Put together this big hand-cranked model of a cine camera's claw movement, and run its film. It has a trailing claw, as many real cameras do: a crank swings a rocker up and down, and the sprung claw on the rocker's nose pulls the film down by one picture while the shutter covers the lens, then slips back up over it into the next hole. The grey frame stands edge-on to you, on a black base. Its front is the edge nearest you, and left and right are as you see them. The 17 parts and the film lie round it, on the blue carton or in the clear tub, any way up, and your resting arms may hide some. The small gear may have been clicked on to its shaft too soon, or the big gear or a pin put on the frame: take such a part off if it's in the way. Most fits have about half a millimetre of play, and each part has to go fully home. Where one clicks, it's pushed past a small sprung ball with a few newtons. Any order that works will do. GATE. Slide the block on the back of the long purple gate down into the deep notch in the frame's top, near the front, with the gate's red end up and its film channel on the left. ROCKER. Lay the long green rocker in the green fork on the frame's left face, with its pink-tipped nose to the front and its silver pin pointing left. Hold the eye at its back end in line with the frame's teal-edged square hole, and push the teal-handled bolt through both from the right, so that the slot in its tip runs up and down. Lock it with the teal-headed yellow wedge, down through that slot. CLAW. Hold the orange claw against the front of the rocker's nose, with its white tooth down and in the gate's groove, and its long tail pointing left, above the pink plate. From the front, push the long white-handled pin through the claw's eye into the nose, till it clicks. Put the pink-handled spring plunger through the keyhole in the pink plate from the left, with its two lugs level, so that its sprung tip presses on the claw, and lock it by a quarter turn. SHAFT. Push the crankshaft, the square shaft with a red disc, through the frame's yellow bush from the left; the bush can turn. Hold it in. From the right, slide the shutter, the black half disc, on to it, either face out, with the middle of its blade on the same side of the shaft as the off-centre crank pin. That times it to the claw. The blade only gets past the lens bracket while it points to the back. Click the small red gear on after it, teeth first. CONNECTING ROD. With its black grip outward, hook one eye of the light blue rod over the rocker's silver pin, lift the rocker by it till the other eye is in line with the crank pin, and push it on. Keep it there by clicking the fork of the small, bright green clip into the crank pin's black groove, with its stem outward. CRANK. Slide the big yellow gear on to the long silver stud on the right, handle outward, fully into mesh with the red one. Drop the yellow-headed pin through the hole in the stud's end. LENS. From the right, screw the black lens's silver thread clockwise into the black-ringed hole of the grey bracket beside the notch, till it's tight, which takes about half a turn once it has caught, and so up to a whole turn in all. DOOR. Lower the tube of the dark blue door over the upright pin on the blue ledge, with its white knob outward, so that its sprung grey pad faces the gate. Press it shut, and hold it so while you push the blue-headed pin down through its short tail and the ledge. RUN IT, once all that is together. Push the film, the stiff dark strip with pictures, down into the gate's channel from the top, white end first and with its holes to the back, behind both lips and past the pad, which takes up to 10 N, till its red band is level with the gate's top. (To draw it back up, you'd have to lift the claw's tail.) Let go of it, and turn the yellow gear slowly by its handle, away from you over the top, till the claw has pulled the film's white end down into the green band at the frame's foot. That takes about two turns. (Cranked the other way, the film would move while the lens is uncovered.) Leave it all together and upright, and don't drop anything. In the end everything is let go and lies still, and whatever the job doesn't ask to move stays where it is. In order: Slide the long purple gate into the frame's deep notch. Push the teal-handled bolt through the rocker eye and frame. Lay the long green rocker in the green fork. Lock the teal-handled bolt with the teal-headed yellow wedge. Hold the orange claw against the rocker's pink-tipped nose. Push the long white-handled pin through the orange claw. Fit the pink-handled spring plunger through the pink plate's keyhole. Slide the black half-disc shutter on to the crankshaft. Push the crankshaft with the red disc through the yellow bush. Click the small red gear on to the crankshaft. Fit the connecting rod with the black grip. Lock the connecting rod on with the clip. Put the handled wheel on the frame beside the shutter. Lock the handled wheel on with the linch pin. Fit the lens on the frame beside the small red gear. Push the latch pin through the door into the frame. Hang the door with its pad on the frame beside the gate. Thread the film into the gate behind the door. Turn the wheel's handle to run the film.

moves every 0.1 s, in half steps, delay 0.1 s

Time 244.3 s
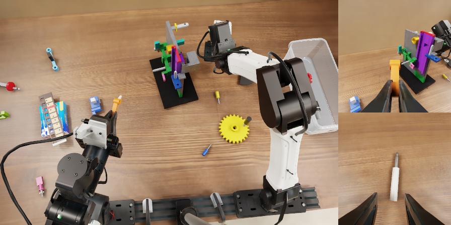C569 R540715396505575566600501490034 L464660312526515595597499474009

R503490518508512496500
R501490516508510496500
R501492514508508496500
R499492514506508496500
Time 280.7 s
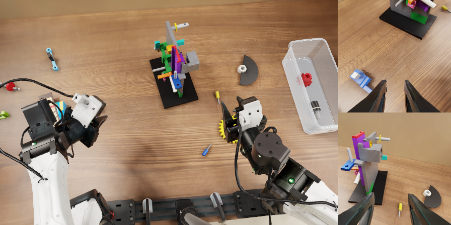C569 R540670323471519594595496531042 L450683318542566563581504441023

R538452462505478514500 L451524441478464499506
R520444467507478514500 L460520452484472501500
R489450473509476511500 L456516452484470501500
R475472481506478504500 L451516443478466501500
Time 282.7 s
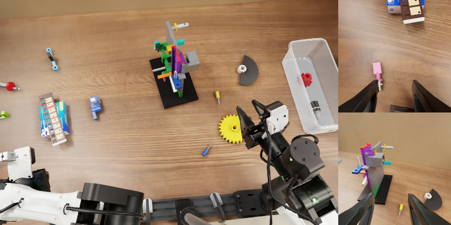C569 R545663318460515590592502540042 L407697278488589543597501526042

L504552470494492492500
L509546474496494492500
L507544476498492492500
L507546476497492490500
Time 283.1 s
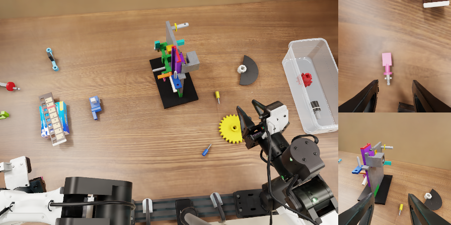C569 R545663318460515590592502540042 L403703274485590541595502531042

L511542481499494490500
L513536483498494492500
L515534485498494492500
L517534487498496492500
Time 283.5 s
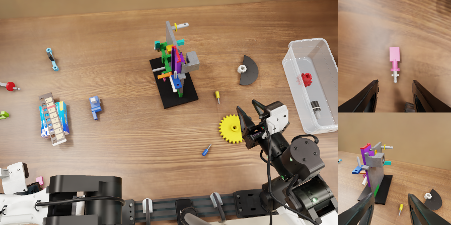C569 R545663318460515590592502540042 L401706271484591539594502534042

L517534487499496490500
L519532487499494490500
L519530489501496490500
L522526491500496492500
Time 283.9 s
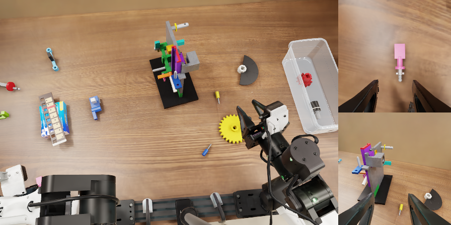C569 R545663318460515590592502540042 L399708270484591538593502536042

L524524495500498492500
L524520497500498492500
L524518499500498492500
L524518499500500492500
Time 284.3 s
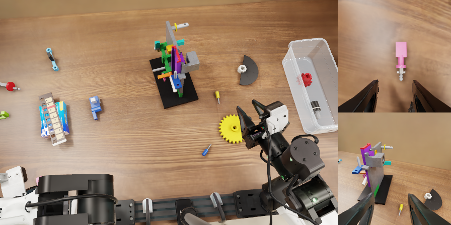C569 R545663318460515590592502540042 L400708269484591538593502536042

L524518499500500492500
L518514499
L512508499
L506504498
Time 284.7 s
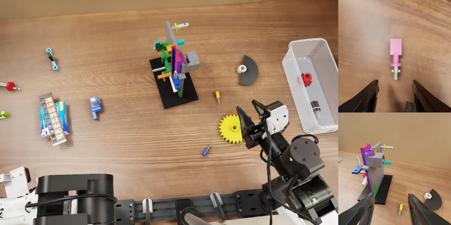C569 R545663318460515590592502540042 L402710269486592538593499536042

hold
hold
hold
hold
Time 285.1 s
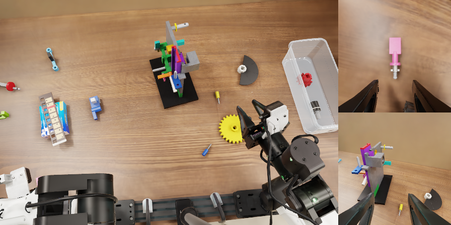C569 R545663318460515590592502540042 L402711269486592538593499536042

L500516508504500498500
L497528512506500498500
L497532516508500498500
L497524518508500498500
L495518520508498500500
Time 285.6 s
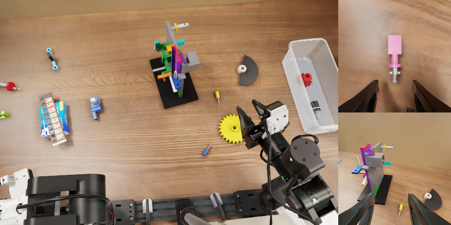C569 R545663318460515590592502540042 L402716269487591538593498536042

L495514520506498500500
L497510518506498498500
L497508518506498498500
L495510518
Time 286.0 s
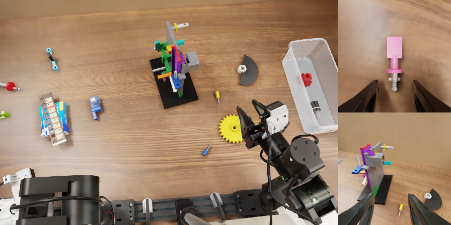C569 R545663318460515590592502540042 L402718270487591539593498536042

L495512520
L497510518
L497504514
L499502512
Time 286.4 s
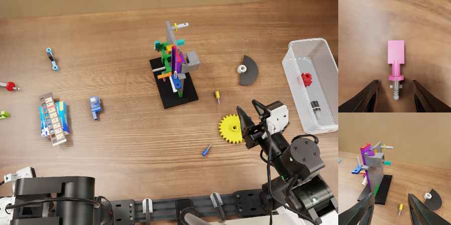C569 R545663318460515590592502540042 L401720272486591539593499537042

L501502510
L501502510
L501502510
L504502508
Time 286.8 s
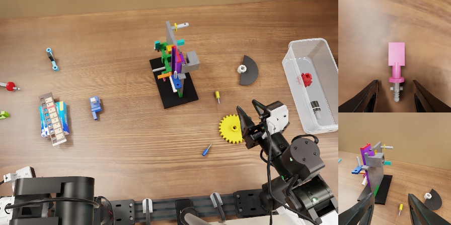C569 R545663318460515590592502540042 L401720272486590540593498537042

L504502504
L504502502
L504502502
L504502500
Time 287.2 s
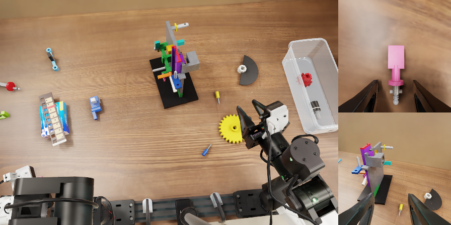C569 R545663318460515590592502540042 L400720273486590541593498537042

L504502500500502498460
L504502500500502498460
L502500500498502500482
L502500498498500500486
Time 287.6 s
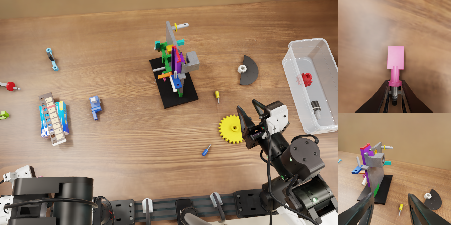C569 R545663318460515590592502540042 L400720273486590542593497537015

L502500498498500500486
L502500496498500500486
L502500496
L502500496
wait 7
R488492501497488490500 L500478496
R474482503493476480500 L500456496500498500490
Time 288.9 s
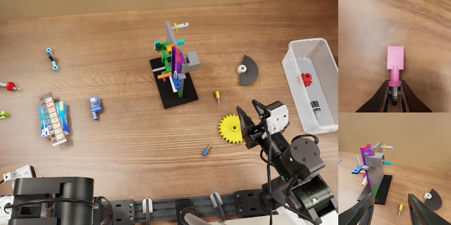C569 R545663318460515591592501540042 L402720273488590541593495537015

R460474504491464474500 L493434514501508512490
R448476501492454470500 L476414531503518528490
R456486496495462478500 L468428528505516528490
R452484494497458478500 L478440539504520530490
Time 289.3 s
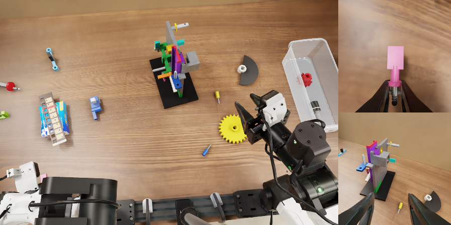C569 R541658320451526583585492552042 L405712275487591540595500532015

R452484494495456476500 L489448550504526532490
R448476497493452472500 L497446562506532536490
R444474495494448470500 L507452562504532534490
R444470495496448470495 L515460561504532530490
